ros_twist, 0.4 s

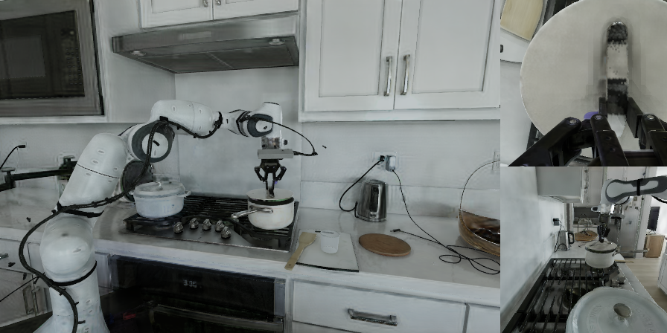R 708 39 211, 6 9 -99, -86 50 -1, 20. Camera 52 -815 476, 54 83 -16, 84 -55 -1

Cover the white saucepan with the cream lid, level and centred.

twist: {linear: {x: 0.000, y: 0.002, z: -0.027}, angular: {x: 0.00, y: 0.00, z: 0.00}}
gripper: {position: 0.005}
